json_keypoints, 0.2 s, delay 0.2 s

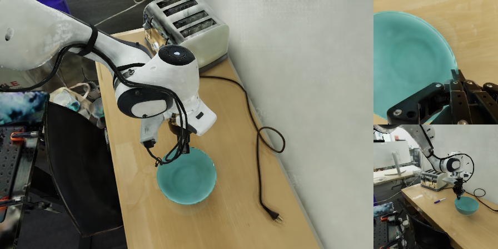R 681 14 105, 1 -18 -98, 0 98 -18, 2. Camera 667 -263 804, 3 45 -89, 100 -6 0
{"arm": {"points": [678.8, 35.1, 223.4, 680.6, 2.9, 107.2, 680.5, 24.9, 103.3]}}

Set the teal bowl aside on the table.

{"arm": {"points": [739.2, -44.8, 202.4, 738.5, -75.8, 86.0, 738.4, -55.7, 82.4]}}
